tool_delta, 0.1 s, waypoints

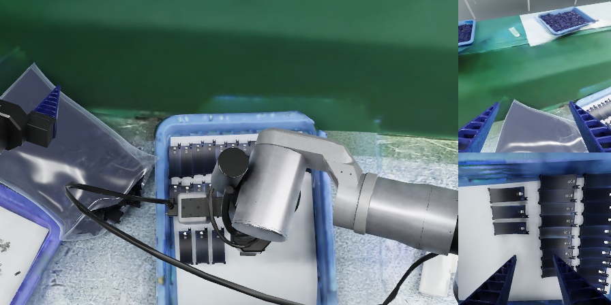R 21 1114 179, -17 98 0, -2 0 100, 56. L -270 891 324, 28 55 79, 94 -1 -33, 103. Camera 1156, 0 97 25, 100 0 0

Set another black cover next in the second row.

R519485508501500499499
